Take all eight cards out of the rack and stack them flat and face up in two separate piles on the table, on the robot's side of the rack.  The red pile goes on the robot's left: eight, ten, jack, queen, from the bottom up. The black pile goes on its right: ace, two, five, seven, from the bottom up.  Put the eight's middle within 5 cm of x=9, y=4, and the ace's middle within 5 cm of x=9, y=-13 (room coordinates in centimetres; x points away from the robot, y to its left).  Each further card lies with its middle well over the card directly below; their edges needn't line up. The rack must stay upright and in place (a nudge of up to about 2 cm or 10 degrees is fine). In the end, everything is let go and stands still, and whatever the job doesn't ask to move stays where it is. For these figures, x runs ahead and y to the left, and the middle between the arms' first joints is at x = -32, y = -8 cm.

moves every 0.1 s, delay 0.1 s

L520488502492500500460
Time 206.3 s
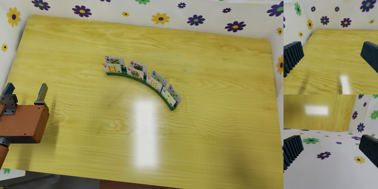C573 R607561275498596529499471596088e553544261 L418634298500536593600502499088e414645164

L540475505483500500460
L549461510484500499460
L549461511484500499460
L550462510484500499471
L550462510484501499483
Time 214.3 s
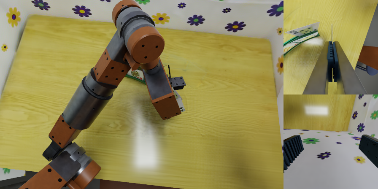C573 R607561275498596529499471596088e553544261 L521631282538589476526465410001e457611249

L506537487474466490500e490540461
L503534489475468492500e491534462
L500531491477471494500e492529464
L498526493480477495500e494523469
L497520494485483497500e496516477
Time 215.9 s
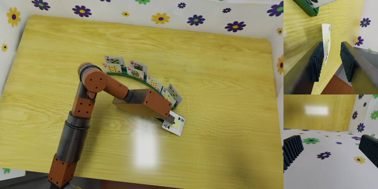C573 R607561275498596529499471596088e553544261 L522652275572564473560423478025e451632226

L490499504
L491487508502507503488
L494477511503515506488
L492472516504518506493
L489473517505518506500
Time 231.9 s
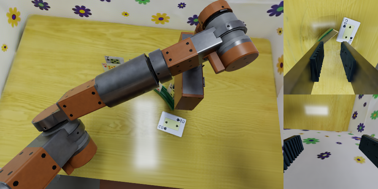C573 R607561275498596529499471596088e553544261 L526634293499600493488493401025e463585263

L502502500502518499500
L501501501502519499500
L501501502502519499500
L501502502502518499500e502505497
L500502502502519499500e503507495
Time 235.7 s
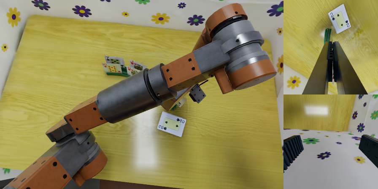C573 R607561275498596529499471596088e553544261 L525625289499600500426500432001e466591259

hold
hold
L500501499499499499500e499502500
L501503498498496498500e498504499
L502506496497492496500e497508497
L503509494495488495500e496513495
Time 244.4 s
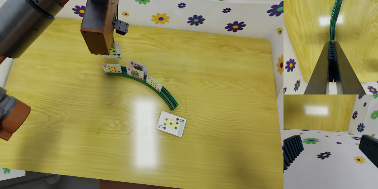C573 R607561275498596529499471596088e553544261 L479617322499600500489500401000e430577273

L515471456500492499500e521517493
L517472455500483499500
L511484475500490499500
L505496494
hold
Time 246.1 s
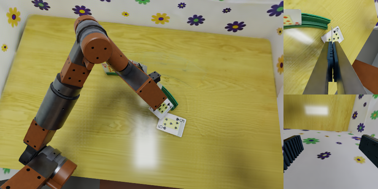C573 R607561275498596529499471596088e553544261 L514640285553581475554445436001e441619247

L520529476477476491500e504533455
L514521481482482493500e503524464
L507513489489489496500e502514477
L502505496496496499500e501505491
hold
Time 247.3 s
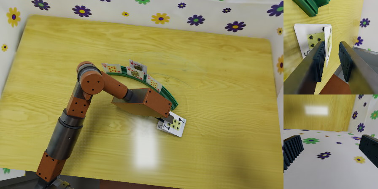C573 R607561275498596529499471596088e553544261 L522651275572564473561424478023e443633229

L492502502
L489499504
L491483512502507503500
L494468520503515506500
L496470523504517507500
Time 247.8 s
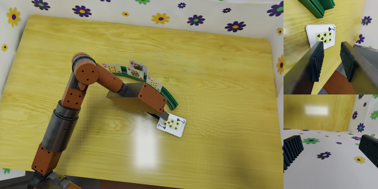C573 R607561275498596529499471596088e553544261 L518648279567567468561426473025e441629235

L497479520505516507500
L497487515505516506500
L498491511505517506500
L498493510505517506500
L498494510506516505500
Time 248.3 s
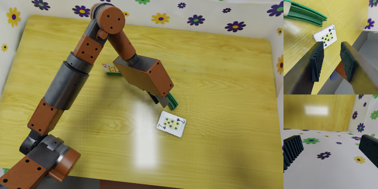C573 R607561275498596529499471596088e553544261 L516639287547577456557436448025e445608255

L497495510506516505500
L497495510506517505500
L498495511507517504500
L498496511507516504500
L498498511507516504500
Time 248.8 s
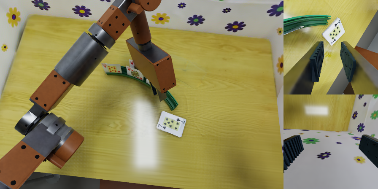C573 R607561275498596529499471596088e553544261 L515637292526585454541447426025e451592264

L498498511507517503500
L498499511507517503500
L498499510508516503500
L499499506505509501500
L499500505504508500500
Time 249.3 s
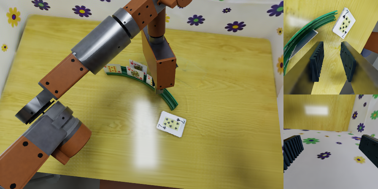C573 R607561275498596529499471596088e553544261 L513637297508592461519460411025e458580267

L498501507505511501500
L499501506504510501500
L500501506504510501500
L499502506505510500500
L499502505505510500500
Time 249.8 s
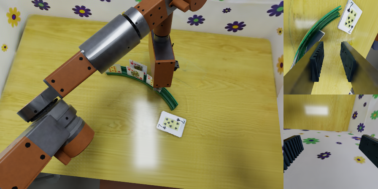C573 R607561275498596529499471596088e553544261 L513638300501595467503467405025e461577267

L499502503503507500500
L499501503503507500500
L499502504505510500500
L499502504505511499500
L499502502502506499500
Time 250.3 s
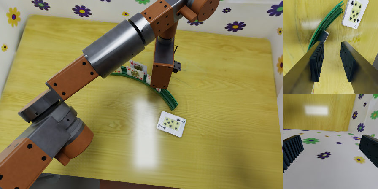C573 R607561275498596529499471596088e553544261 L513638302496597476486475404025e460578267

L499502502503508499500
L499502503506513499500
L499502502505510499500
L499502502505510499500e498513496
L499503503506514498500e497516495
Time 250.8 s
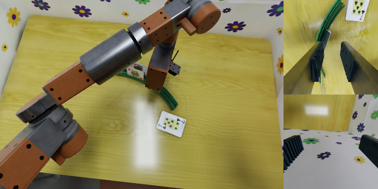C573 R607561275498596529499471596088e553544261 L512639304495599485469484406025e458582267

L501503501503510498500
L500502502504510498500
L499502503506514497500
L498503502503509498500
L499503502503509498500e497514495
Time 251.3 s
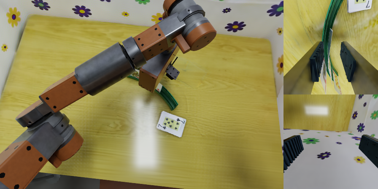C573 R607561275498596529499471596088e553544261 L512640305497600494448494415025e454587265

L500502503505514496500e494518493
L501503500503510497500
L499502500
hold
hold
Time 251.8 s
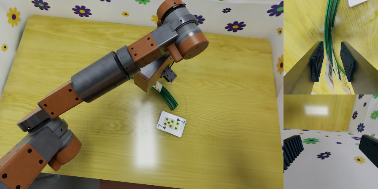C573 R607561275498596529499471596088e553544261 L512641306500600500436500423025e452592264

hold
L499506500500500500490
L499512500500501500490
L499512500500501500489
L499510500500500500493
L499506500500500500488e505508494
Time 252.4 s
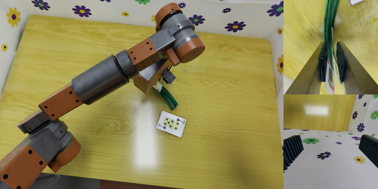C573 R607561275498596529499471596088e553544261 L512644306500600500436500423012e452594263

L500502500500500500490e505506495
L502500498
hold
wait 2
L500496500
L500492500
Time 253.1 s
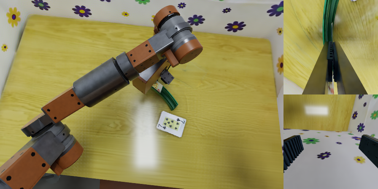C573 R607561275498596529499471596088e553544261 L511646307500600500436500423001e452596262

L500491500
L500490500
L500490500
L501490501
L501483501e506494501
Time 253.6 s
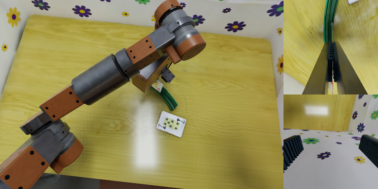C573 R607561275498596529499471596088e553544261 L511641306500600500436500423001e452594263

L500476500e507491502
L486472486500492500500
L471470473500483500500
L481485483500489499500
L496498496
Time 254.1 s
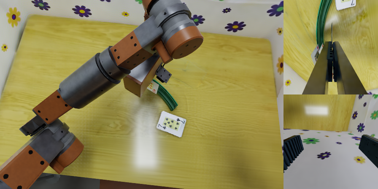C573 R607561275498596529499471596088e553544261 L505628300500600500447500415001e452595262

hold
hold
hold
L500501500499498500500e500501500
L497505497496492497500e498506497
L494510494491484494500e495513493
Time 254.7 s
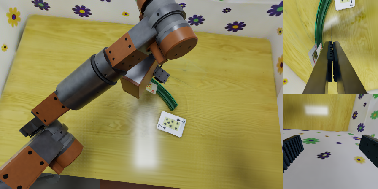C573 R607561275498596529499471596088e553544261 L504628299501600498450499413001e451597261

L491515491487477492500e493519490
L489518489483471490500e491524487
L486521488479466490500e490527483
L483523487477463491500e490529481
L481524486475462492500e489530478
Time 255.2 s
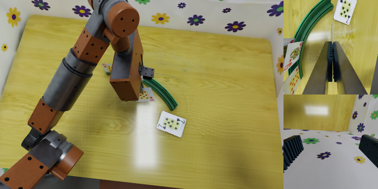C573 R607561275498596529499471596088e553544261 L499637294524594476498475403001e447608255

L480524485473463493500e490529477
L479523486473464494500e491527476
L479521487474467495500e492524476
L480519488476471496500e492521478
L483516489480477497500e494517481
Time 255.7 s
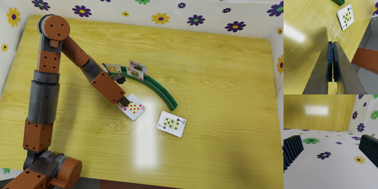C573 R607561275498596529499471596088e553544261 L488648287556573461547433442001e442621244

L487513491485483498500e496512485
L492508495491490499500e498507491
L497503498496496499500e499502497
hold
hold
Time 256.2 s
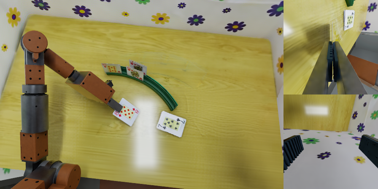C573 R607561275498596529499471596088e553544261 L483652284566564462555423467001e440626238

hold
hold
L500500500500500500524
L500500500500500500524
L498502501500500500517
L496504502
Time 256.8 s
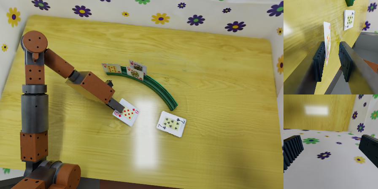C573 R607561275498596529499471596088e553544261 L483652284566564461555423467022e440626239

L493502504
L490499505
L492484521502506504500
L496470536505512508500
L496462542507514509500
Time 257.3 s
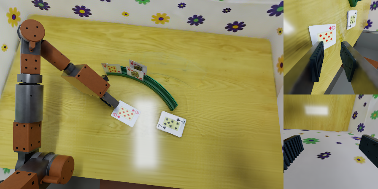C573 R607561275498596529499471596088e553544261 L479650290561567458556426464025e436620246

L496462541507513508500
L496463539508513508500
L497465536508514508500
L497479525508513507500
L497493515509513507500
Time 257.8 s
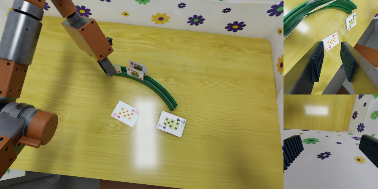C573 R607561275498596529499471596088e553544261 L477632310539581456554441440025e436591267

L499504510508513507500
L500506508508512506500
L499505504505508503500
L500505503505507502500
L499506505506509503500
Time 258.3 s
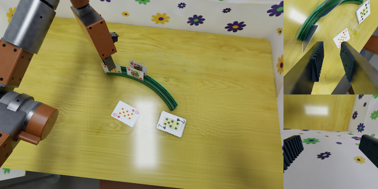C573 R607561275498596529499471596088e553544261 L477634314523589461545455423025e439583270

L499507505506509504500
L500504502503505502500
L500503502503505501500
L499505504505506502500
L500505503505507502500
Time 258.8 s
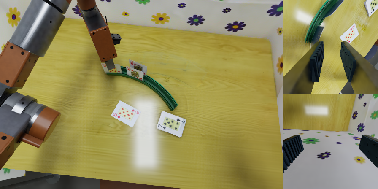C573 R607561275498596529499471596088e553544261 L476636316514593466536464414025e440584270

L500504502504506502500
L500502502502503501500
L500502502503505501500
L499503503506508502500
L499504503506508502500
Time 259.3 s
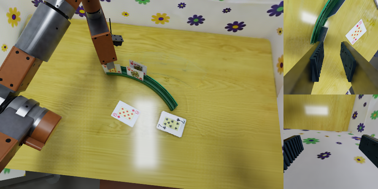C573 R607561275498596529499471596088e553544261 L476638318508596472527471408025e440586269

L500503501504505501500
L500503501505507501500
L500503503507510501500
L499503502506508501500
L499503502507508501500
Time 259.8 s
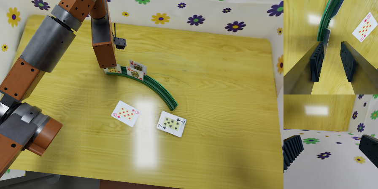C573 R607561275498596529499471596088e553544261 L477639319503598482514482403025e439591267

L499504503508510501500
L499504502506509501500
L500503502506509500500
L500503502508510500500
L499503502507508500500
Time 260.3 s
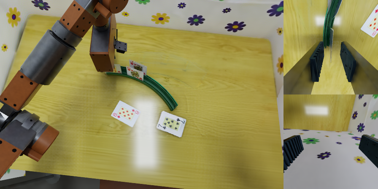C573 R607561275498596529499471596088e553544261 L477640321500600495497496400025e436596265

L499502501503504500500
hold
hold
hold
L499506499500500500490
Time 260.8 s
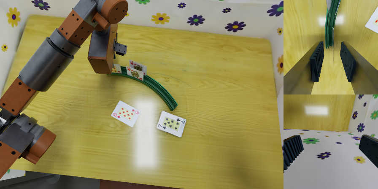C573 R607561275498596529499471596088e553544261 L477641321500600500492500400025e434599264

L498511498500500500490
L498512498499500500489
L499510499499500500493
L500505500500499500488
L500502500500500500490
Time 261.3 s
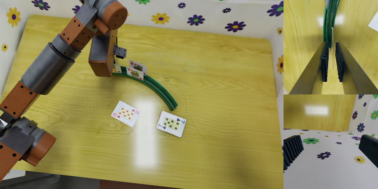C573 R607561275498596529499471596088e553544261 L476645320500600499492499400006e433600263

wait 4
L500496500
L500492500
L500490500
L500490500
L500490500
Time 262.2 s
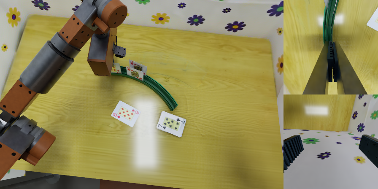C573 R607561275498596529499471596088e553544261 L476643320500600499491499400001e433599264

L500490501
L500483501
L500476500
L503465487496493497500
L506456473491487495500
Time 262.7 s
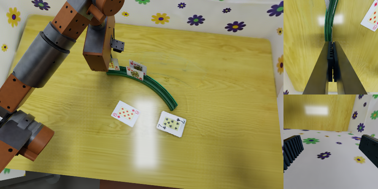C573 R607561275498596529499471596088e553544261 L475634319500600498494498400001e434596265

L505473484494492496500
L503493498
hold
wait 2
L501503496498497499500e501504498
L505513488493490494500e502516491
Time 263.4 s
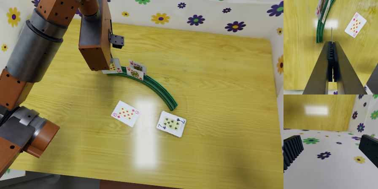C573 R607561275498596529499471596088e553544261 L477625313505599491504491401001e437595265

L510525477487480487500e504530482
L512534467480472484500e506541473
L511538461474467483500e508545467
L509539459471465484500e509545462
L506537460470466486500e510542459
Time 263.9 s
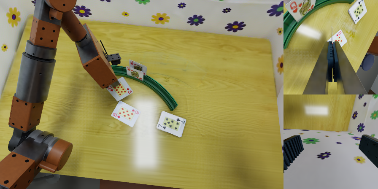C573 R607561275498596529499471596088e553544261 L482640299539587469541454421001e439611254

L503532464471470489500e509535462
L501525471477477492500e507526469
L500515482486486495500e505516480
L500506493494495498500e502506492
hold
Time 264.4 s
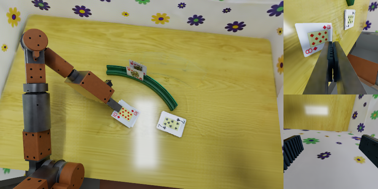C573 R607561275498596529499471596088e553544261 L483652284566565461556424467001e443625239

hold
hold
hold
L500500500500500500524
L499500500500500500524
L498502501500500500517
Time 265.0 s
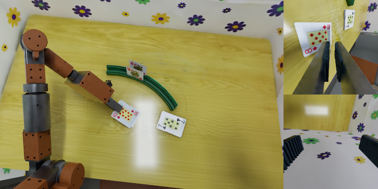C573 R607561275498596529499471596088e553544261 L483652284566564461556423468014e443625239

L496504502
L493501504
L490499506
L502484518503507503500
L515470529505514507500
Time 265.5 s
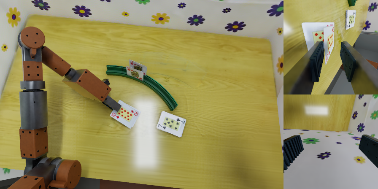C573 R607561275498596529499471596088e553544261 L480652286564565460556424467025e441622242

L520461533507516508500
L519460532507516508500
L518464530507516507500
L516467528507516506500
L510478519508516506500
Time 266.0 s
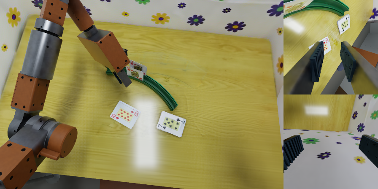C573 R607561275498596529499471596088e553544261 L490634302542577452551436443025e445597262

L506488512508516506500
L505495510508516506500
L505495511509516505500
L505498510509516504500
L505500509508515504500
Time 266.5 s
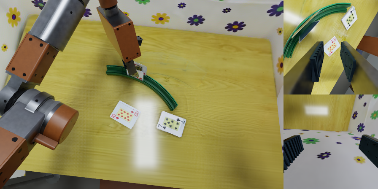C573 R607561275498596529499471596088e553544261 L493630309520587456536451420025e451577270

L504501506505509503500
L503501505505508502500
L503503505506510501500
L503504506505510501500
L503503503503506501500
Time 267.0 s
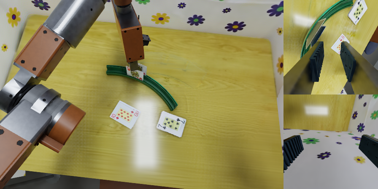C573 R607561275498596529499471596088e553544261 L495631313509593463520462410025e456571270

L501501503504506501500
L502503504505508501500
L502504503504508501500
L502503503504507500500
L502503503505509500500
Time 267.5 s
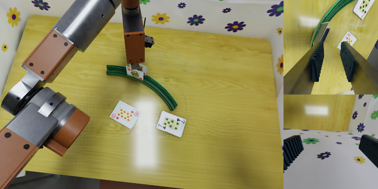C573 R607561275498596529499471596088e553544261 L496632315503595470508470405025e458572269

L501504502506510500500
L501504502506510500500
L501503501503506500500
L501502501504507500500
L501502503507512500500
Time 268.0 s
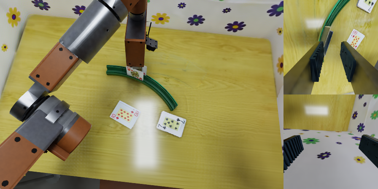C573 R607561275498596529499471596088e553544261 L498633316499598479493479402025e457578268

L500504502506510499500
L501504501506510499500
L501504502507512499500
L501503502505510499500
L500503502505510498500
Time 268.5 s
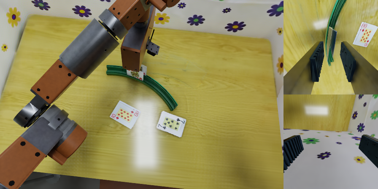C573 R607561275498596529499471596088e553544261 L498634317497600492472491404025e454586266

L501503502507512497500
L500504501505510498500
L499503500502504499500
hold
hold
